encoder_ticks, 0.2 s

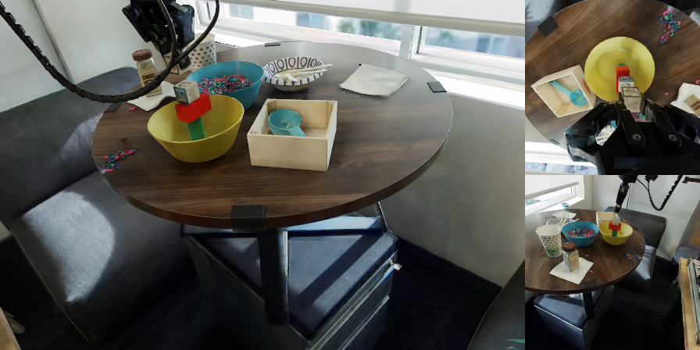R joints 8 -10 -13 -133 0 134 -15, 527 -42 171, 17 3 -98, -17 99 0, 30. Camera 227 -580 371, 51 61 -61, 71 -70 -11
2135,1929,1901,532,2044,3577,1874,30

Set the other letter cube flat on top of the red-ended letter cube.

2135,1934,1901,534,2045,3578,1872,0
